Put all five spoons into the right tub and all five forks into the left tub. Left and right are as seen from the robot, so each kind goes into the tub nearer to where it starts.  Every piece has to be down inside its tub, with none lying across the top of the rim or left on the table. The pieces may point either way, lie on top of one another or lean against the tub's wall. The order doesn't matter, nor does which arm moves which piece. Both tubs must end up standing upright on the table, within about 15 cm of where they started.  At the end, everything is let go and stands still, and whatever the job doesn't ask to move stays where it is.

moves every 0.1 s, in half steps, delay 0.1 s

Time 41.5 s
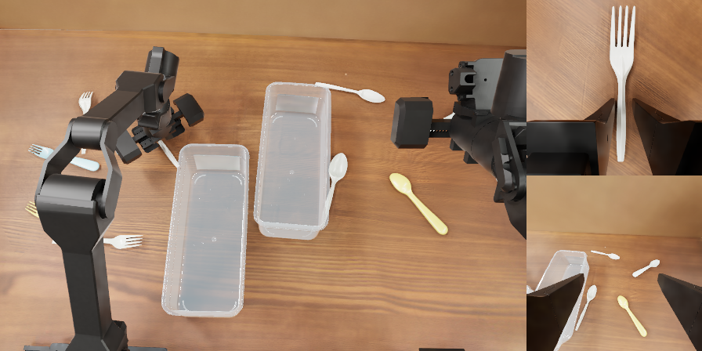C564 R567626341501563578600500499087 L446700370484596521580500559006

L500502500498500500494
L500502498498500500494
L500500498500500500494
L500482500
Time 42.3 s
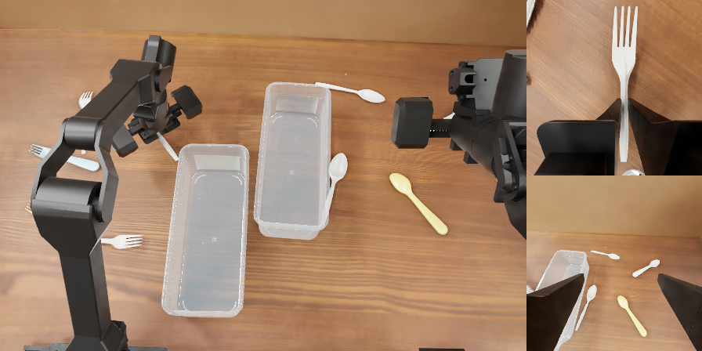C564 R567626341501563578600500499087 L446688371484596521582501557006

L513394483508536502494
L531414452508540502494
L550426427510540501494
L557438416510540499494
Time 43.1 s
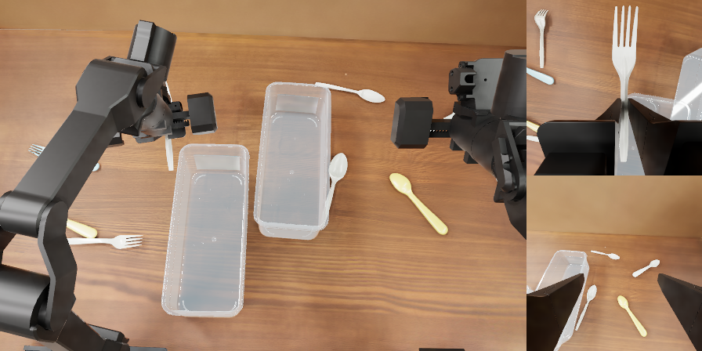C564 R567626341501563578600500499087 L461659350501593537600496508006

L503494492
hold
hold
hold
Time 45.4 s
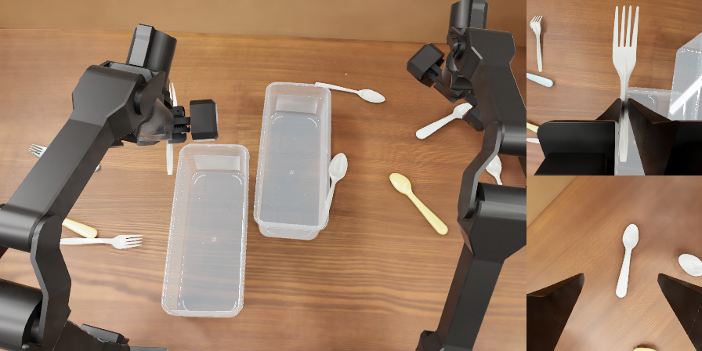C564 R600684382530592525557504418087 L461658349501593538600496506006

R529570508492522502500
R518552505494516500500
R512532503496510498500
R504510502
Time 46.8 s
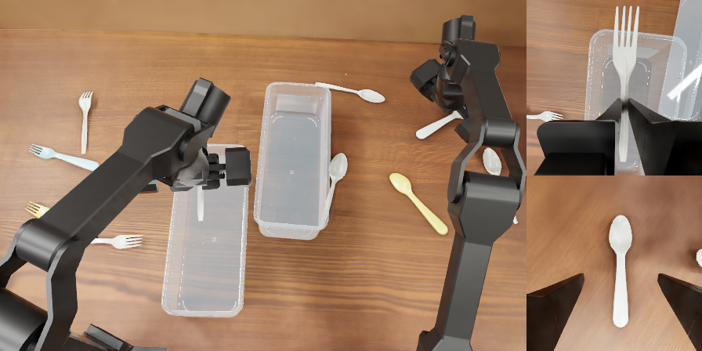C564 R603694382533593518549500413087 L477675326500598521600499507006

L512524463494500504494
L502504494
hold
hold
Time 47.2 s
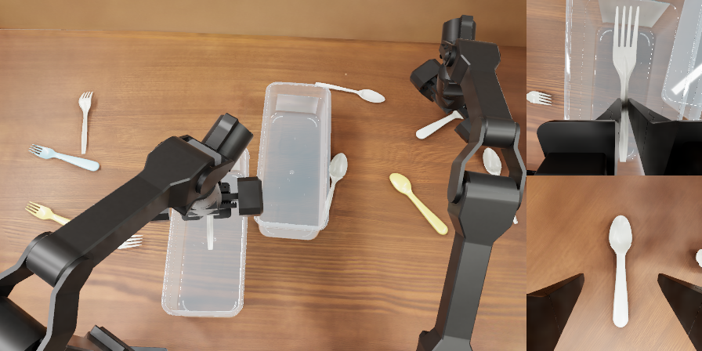C564 R603694382533593518549500413087 L478678321498598519600501507006

hold
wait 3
R502504498500500500460 L500504500
R498508500500500502460 L500506498498500498494
R500510500500500500467 L500510498
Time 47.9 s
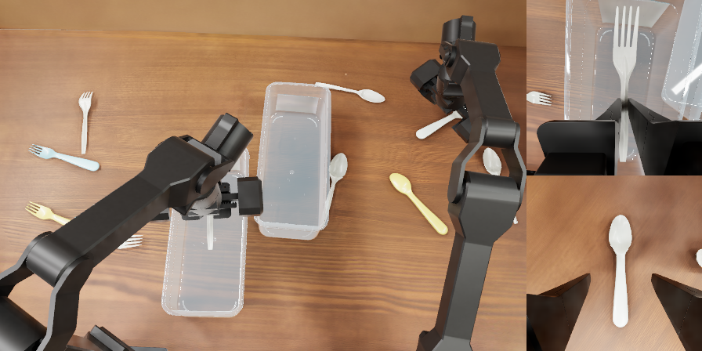C564 R603694382533593518549500413050 L478678321498598519600501507006

R500506502500500500489 L500508500
R500508500500500500508 L502508500498500500494
R500508500 L500508500496500500494
R500510500 L500508500
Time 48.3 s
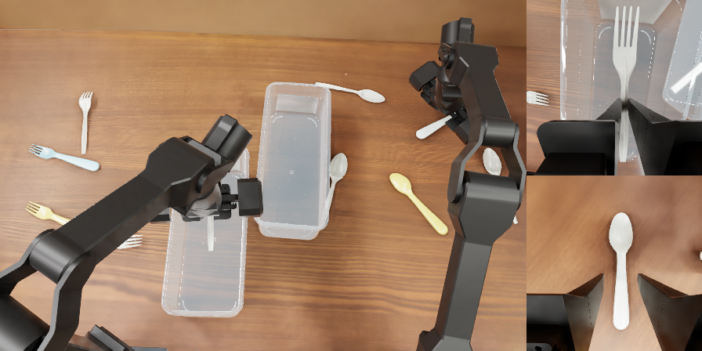C564 R603696382533593518549500413037 L478680321498598517600500507006

R500506500 L502506500
R500506500 L500506500496500500494
R500510500 L500508498
R500512500 L500510498
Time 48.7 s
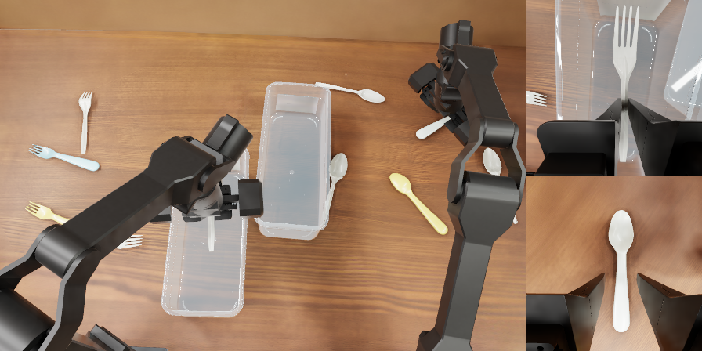C564 R603697382533593519549500413037 L478681321499599515600500507006

R500508500 L500508500
R500510500 L500506500496500500494
R500510500 L500508500
R500510500 L502508500
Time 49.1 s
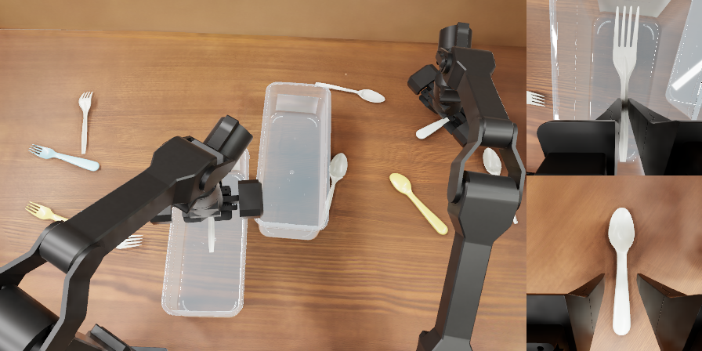C564 R603698382533593519549500413037 L478683321499599514600500507006

R500508498 L500508498
R500506500 L500506498496500500494
R500506500 L500510498
R500508500 L502508500
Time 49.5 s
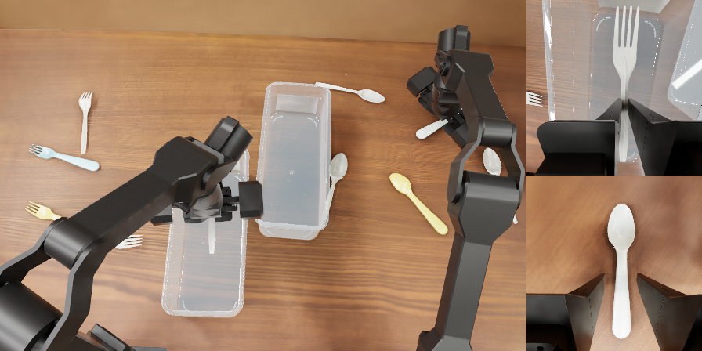C564 R603700382533593518549500413037 L478684321499599512600501507006

R500506500 L500506500498500500494
R500504500 L498506500
R500506500 L500508500496500500494
R500508500 L500510500
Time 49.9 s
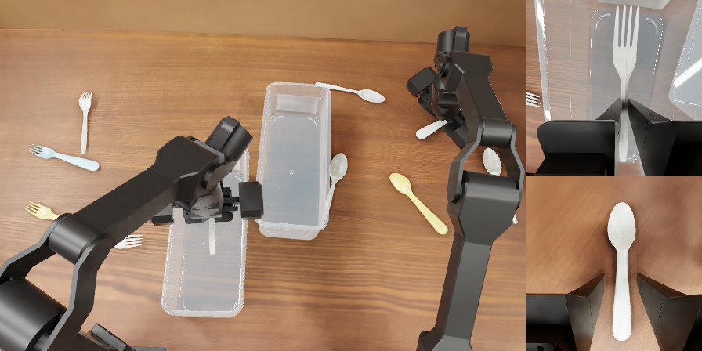C564 R603701382533593518549500413037 L478685321498599511600501507006

R500506500 L500508500
R500506500 L500506500498500500494
R500506500 L500508498
R500508500 L500510498496500500494
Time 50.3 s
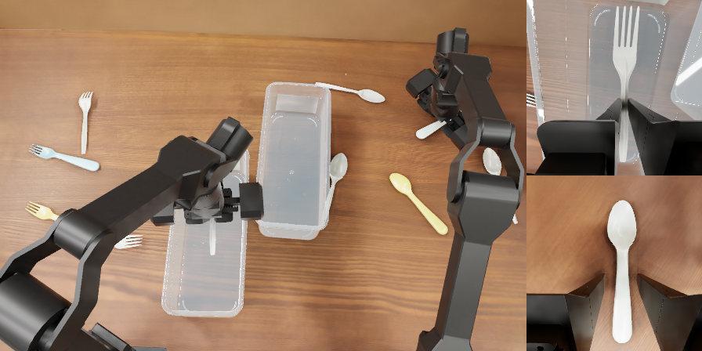C564 R603701382533593519549500413037 L478687321498600509600501507006

R500508500 L498508500
R500500500 L500500500
R500500500 L500500500
hold
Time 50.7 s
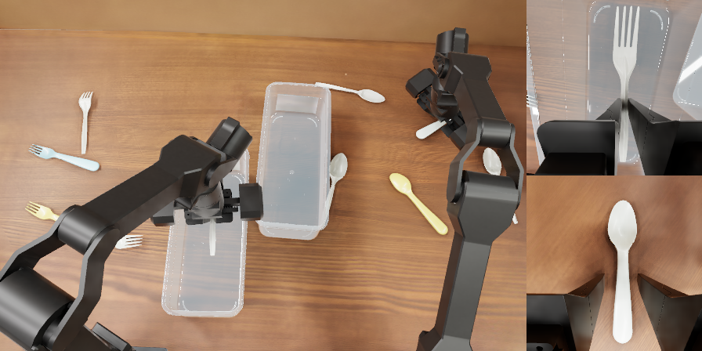C564 R603701382533593519549500413038 L478688321498600507600501507006

hold
hold
L500510500
R500502498 L500518500496500498494
R500500498 L500522500
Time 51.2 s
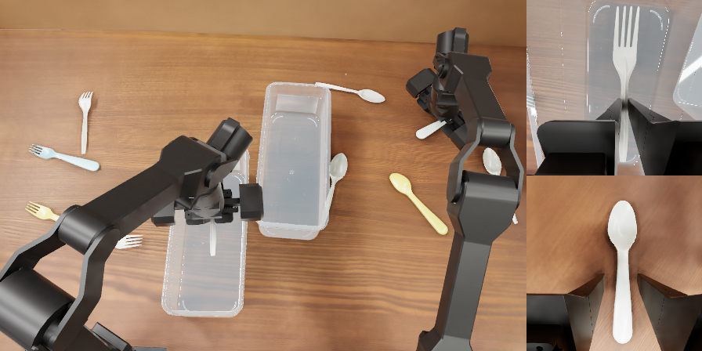C564 R603701382533593519549500413038 L478689321499600507600501507006

L500520500496500498494
L500518498
L500514498
R500498500500500500463 L500508500498500500516
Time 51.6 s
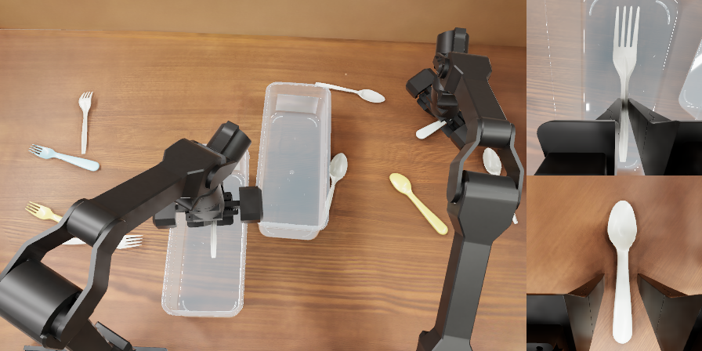C564 R603701382533593519549500413038 L478693321500600505600500507006

R500498500500500500463 L500504500498500502516
R498498502502500500477 L500500500500500502514
R496490504502500500490
R496494504502500500490
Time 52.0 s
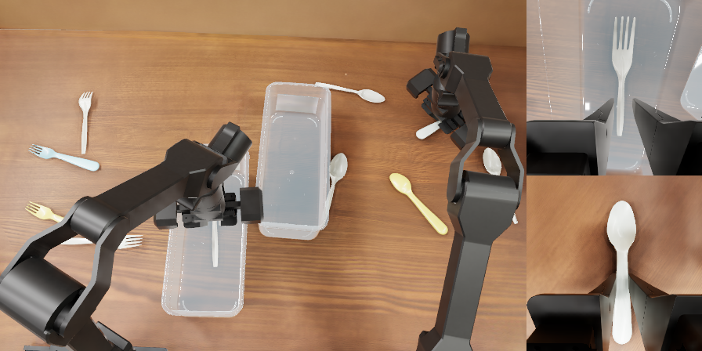C564 R604701382533593518549500413011 L478693321499600505600501507019

R498496504502500500490
hold
R500494502
R496480500 L500486500
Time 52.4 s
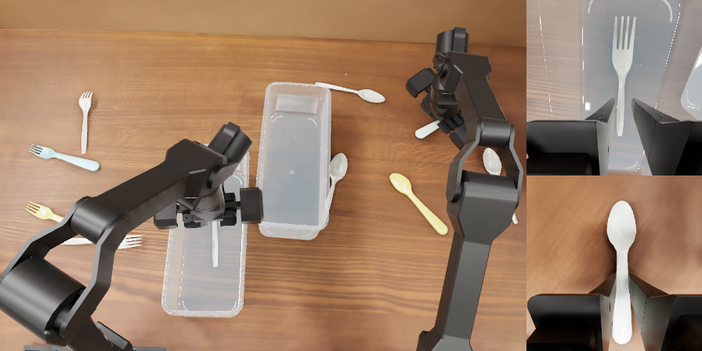C564 R603701382532593519549500413011 L478693321499600505600501507019

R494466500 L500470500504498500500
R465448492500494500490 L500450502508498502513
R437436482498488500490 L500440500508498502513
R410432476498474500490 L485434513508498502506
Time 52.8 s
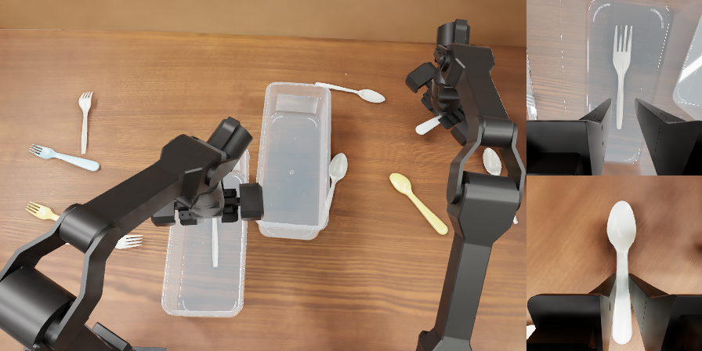C564 R597692381532593519552500415011 L479685321498600508600501507035

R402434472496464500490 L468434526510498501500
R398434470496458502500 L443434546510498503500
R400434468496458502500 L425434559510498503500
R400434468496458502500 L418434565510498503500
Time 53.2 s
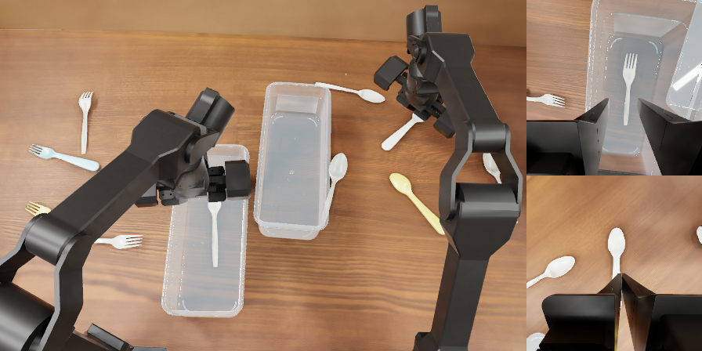C564 R577679376524594525573500431000 L469672329497599515600502509033

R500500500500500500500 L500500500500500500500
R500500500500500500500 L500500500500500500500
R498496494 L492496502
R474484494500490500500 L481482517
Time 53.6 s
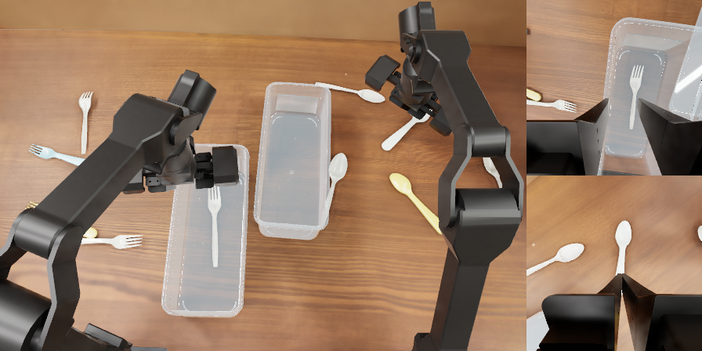C564 R572675374522594525578499437000 L464668333496599517600502510033

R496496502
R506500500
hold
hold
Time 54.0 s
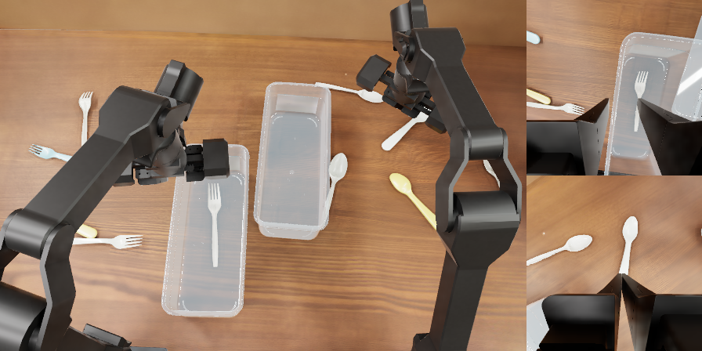C564 R573676374522594525577499436000 L464668332497599516600502509033

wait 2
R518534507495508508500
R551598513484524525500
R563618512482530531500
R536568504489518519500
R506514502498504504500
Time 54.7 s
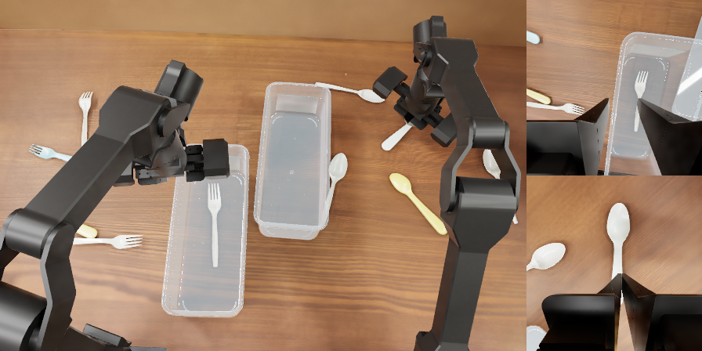C564 R582693375511599514566503425000 L464668332497599516600502509033

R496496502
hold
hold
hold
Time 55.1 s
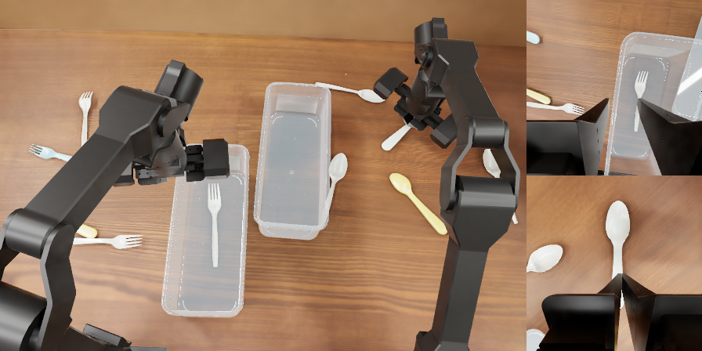C564 R581692375511598514567504426000 L464668332497599516600502509033

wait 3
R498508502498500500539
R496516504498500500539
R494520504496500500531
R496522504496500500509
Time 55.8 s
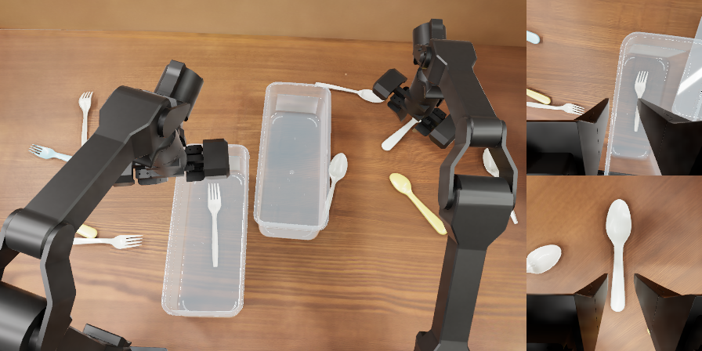C564 R580695376511599513567503426043 L464668332497599516600502509033

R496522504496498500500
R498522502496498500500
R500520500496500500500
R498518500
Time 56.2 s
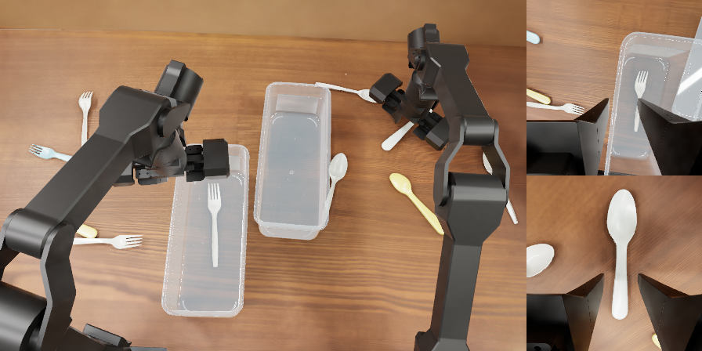C564 R580699376510599510567501426039 L464668332497599516600502509033

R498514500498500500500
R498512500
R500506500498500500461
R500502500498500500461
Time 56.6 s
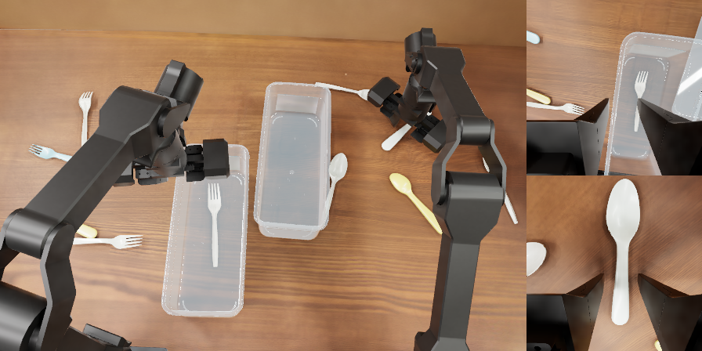C564 R580701376510599509567500426024 L464668332497599516600502509033

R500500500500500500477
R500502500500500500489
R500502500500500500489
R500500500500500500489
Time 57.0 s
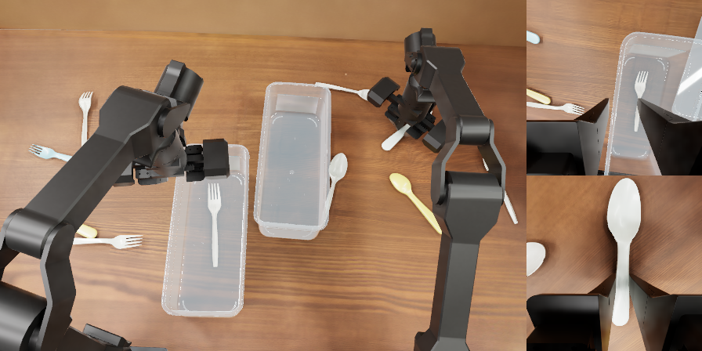C564 R580701376510599509567500426012 L464668332497599516600502509033

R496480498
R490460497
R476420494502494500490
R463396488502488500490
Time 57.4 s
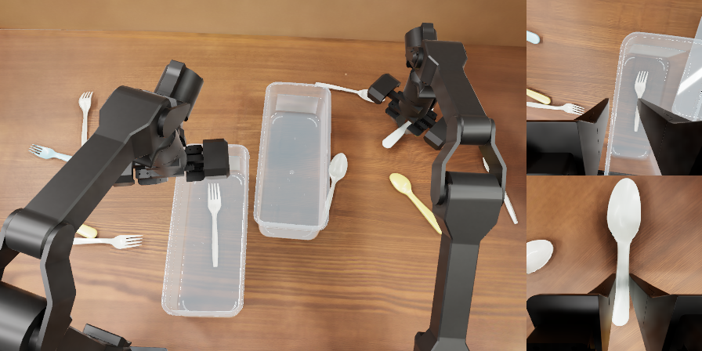C564 R578694376510599509568500427012 L464668332497599516600502509033

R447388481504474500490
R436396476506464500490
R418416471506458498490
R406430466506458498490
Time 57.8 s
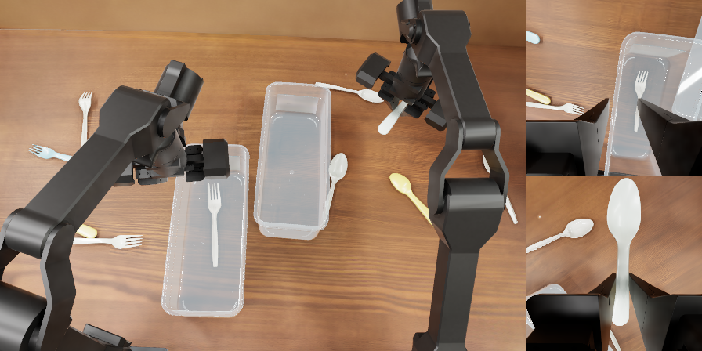C564 R566673372508599515582502443012 L464668332497599516600502509033

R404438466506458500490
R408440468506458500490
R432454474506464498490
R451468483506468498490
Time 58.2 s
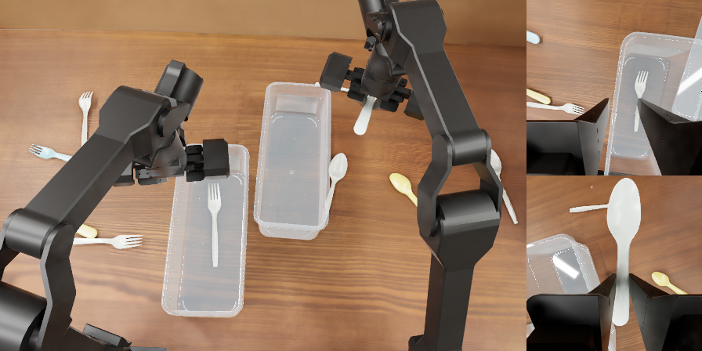C564 R547661366504598521595503469012 L464668332497599516600502509033

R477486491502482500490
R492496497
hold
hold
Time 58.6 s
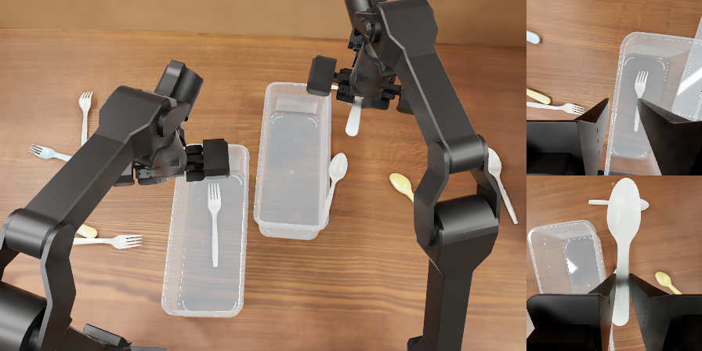C564 R545659365502598522597503477012 L464668332497599516600502509033

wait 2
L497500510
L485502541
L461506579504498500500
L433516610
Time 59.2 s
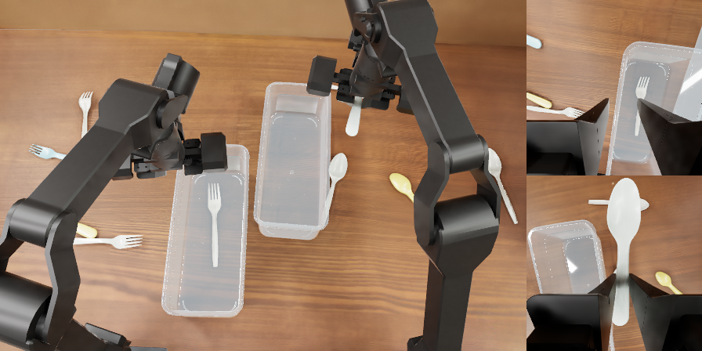C564 R545659365502598522597503477012 L461669340497599517599501510033

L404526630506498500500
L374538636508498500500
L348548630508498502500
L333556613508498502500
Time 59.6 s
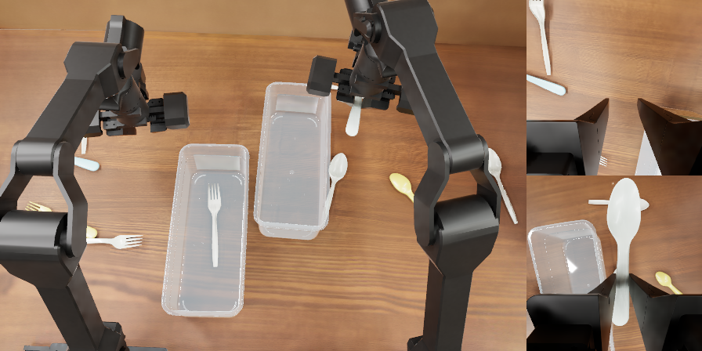C564 R545659365502598522597503477012 L438677366497598521599500512033

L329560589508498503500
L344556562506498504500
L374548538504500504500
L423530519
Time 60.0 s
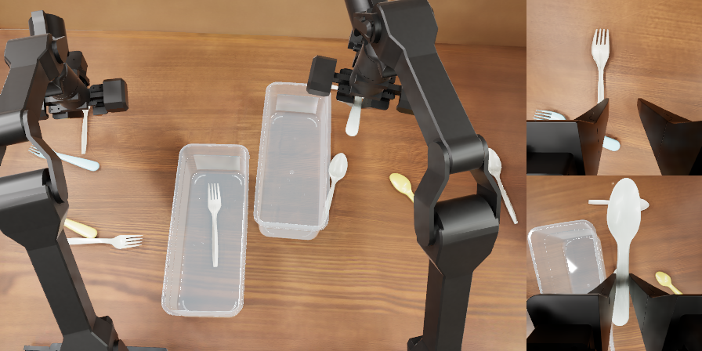C564 R545659365502598522597503477012 L406689380495597524599501514033

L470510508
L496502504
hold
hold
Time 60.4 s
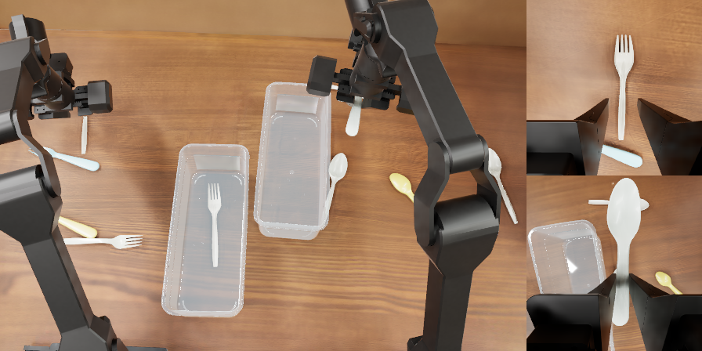C564 R545659365502598522597503477012 L403691381496597525599501513033

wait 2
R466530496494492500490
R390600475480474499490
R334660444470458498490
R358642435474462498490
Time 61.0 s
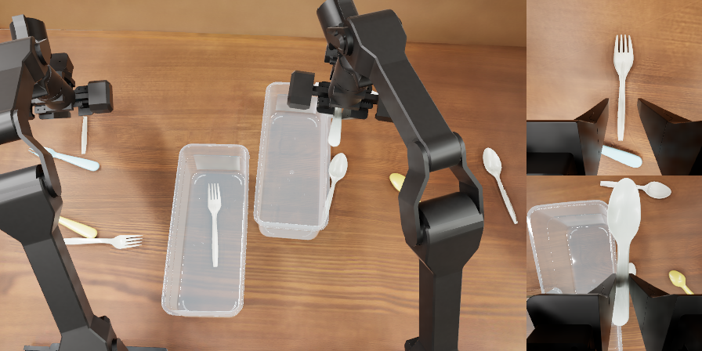C564 R526676359500599511600500492012 L403691381496597525599501513033

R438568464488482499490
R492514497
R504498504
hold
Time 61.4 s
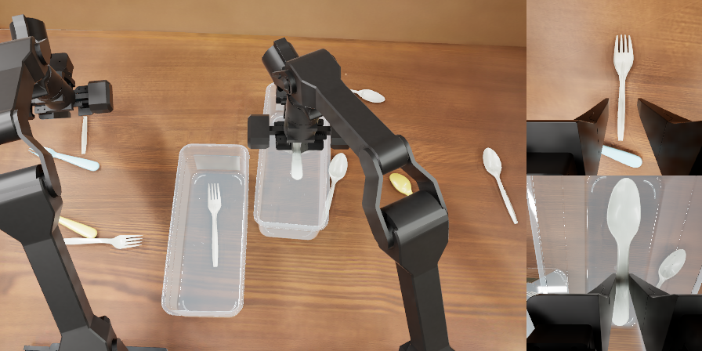C564 R519685355500600506600500499012 L403691381496597525599501513033

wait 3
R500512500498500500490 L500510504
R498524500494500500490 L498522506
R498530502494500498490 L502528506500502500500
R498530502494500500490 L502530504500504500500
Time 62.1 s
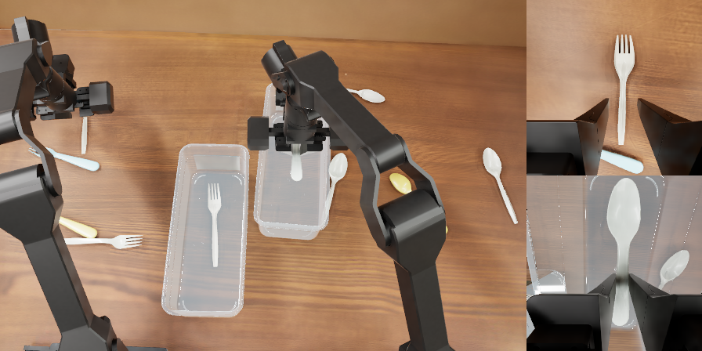C564 R519688355500600503600500499012 L403694382496597525599501513033

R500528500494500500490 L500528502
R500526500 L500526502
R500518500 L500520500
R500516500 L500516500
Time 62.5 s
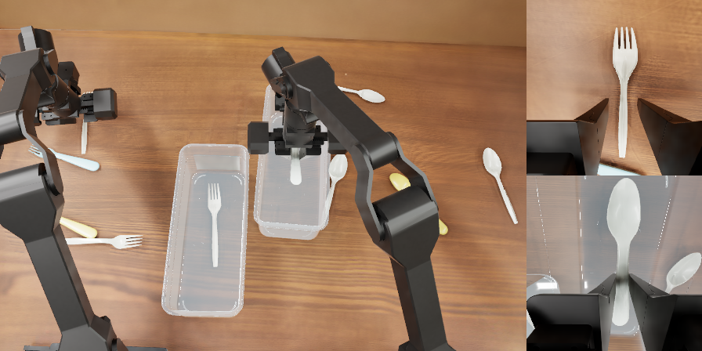C564 R519693355500600501600500499012 L403699382496597525599501512033

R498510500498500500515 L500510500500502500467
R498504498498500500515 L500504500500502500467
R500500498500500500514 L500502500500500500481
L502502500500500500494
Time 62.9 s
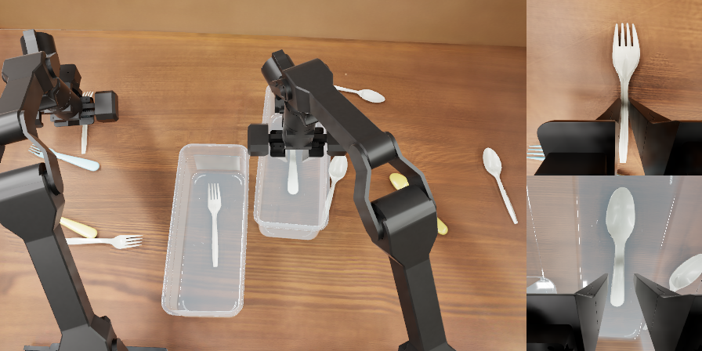C564 R519694355500600500600500499025 L403700382496597525599501511006

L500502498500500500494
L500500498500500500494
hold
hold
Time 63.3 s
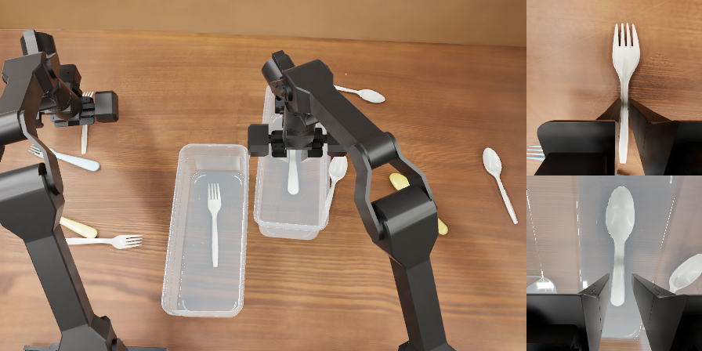C564 R519693355500600500600500499025 L403700382496597525599501511006

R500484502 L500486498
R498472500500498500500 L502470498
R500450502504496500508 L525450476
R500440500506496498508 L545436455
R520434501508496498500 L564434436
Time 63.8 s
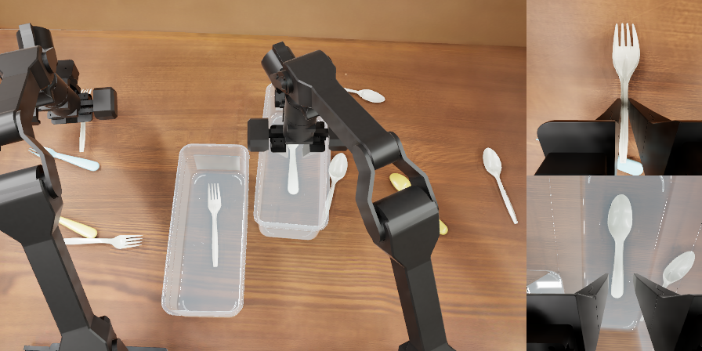C564 R519685355500600502600500501034 L408691377497597526599501510006

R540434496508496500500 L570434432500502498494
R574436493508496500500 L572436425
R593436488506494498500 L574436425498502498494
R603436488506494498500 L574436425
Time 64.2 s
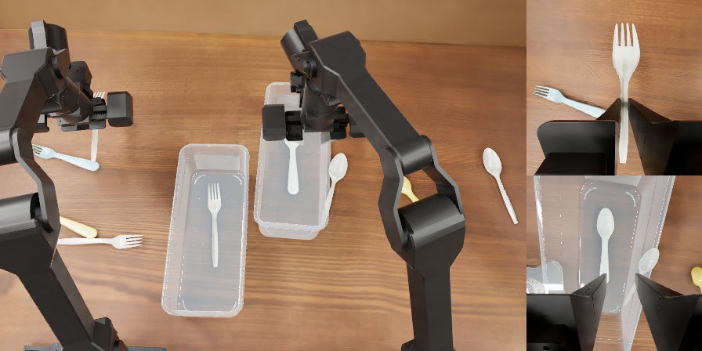C564 R531672354501600507600499504033 L422678363498597525600500509006

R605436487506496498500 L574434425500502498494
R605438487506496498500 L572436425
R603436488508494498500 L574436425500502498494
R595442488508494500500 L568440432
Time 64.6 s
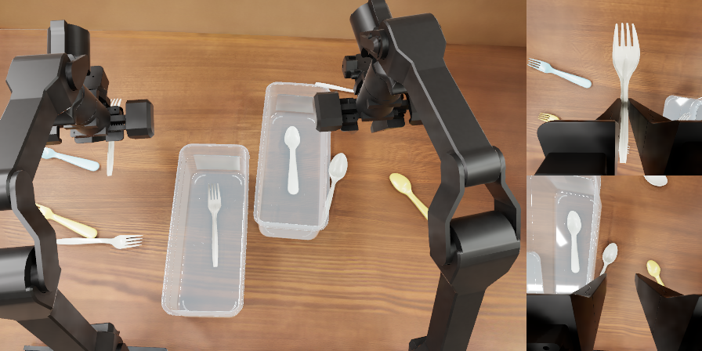C564 R554657352501599512600498508033 L438662347499597525600499508006

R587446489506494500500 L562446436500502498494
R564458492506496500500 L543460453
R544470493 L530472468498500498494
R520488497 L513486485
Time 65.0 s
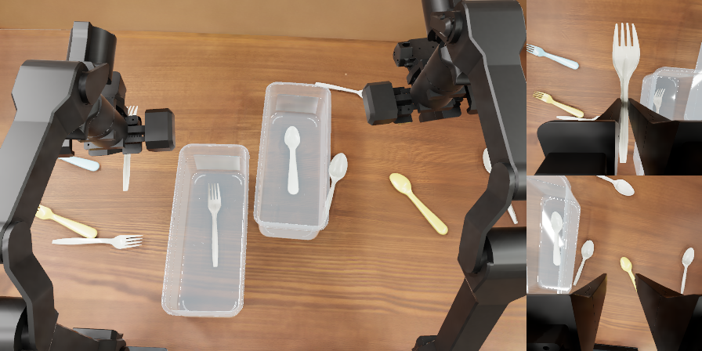C564 R566650350501599516599497510033 L446655339500597525600499507006

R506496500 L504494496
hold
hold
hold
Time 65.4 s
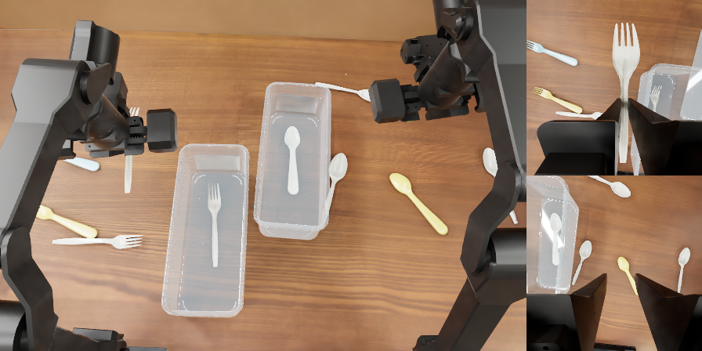C564 R566649350501599516599497510033 L446654338500597524600498508006

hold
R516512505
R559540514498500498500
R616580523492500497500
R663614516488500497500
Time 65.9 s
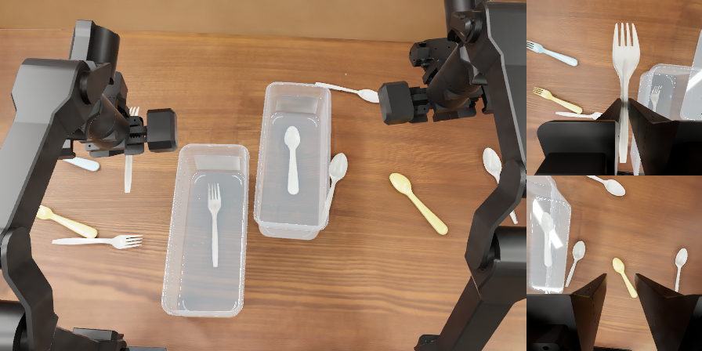C564 R578657353502599514599497510033 L446654338500597524600498508006

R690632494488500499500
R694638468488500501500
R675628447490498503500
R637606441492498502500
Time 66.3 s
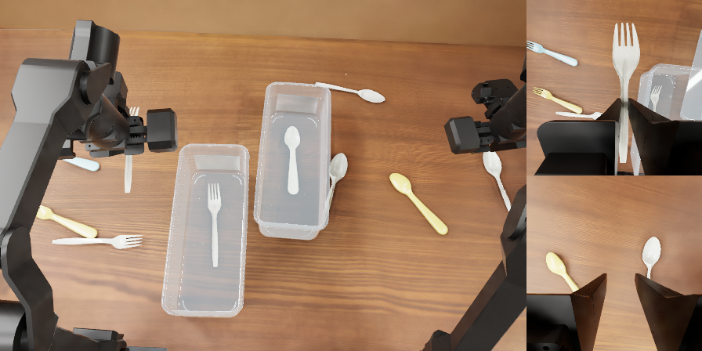C564 R615683347501600506599498510033 L446654338500597524600498508006

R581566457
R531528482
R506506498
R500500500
